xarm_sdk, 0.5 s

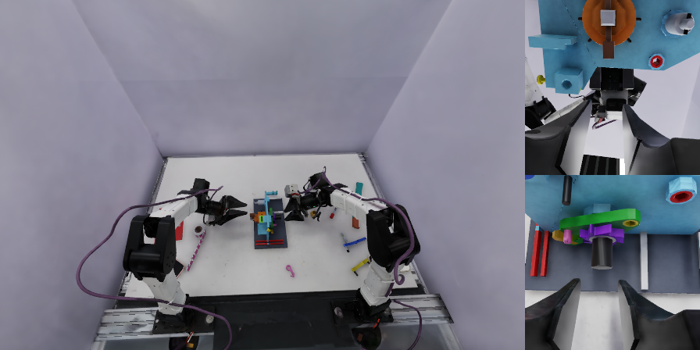R 343 -74 98, -4 87 -48, 100 2 -5, 37. L 343 104 148, 1 -87 -50, 100 1 -1, 32. Camera -55 41 878, 62 -2 -79, -4 -100 0
right.set_servo_cartesian([342.9, -73.8, 97.6, -173.5, -60.8, 85.4])
right.set_gripper_position(329)
left.set_servo_cartesian([343.4, 103.8, 147.6, -178.6, 60.3, 92.0])
left.set_gripper_position(285)

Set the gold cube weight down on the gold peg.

right.set_servo_cartesian([347.3, -114.5, 88.7, -171.9, -50.6, 71.2])
right.set_gripper_position(369)
left.set_servo_cartesian([343.3, 103.8, 147.4, -178.5, 60.3, 92.1])
left.set_gripper_position(290)
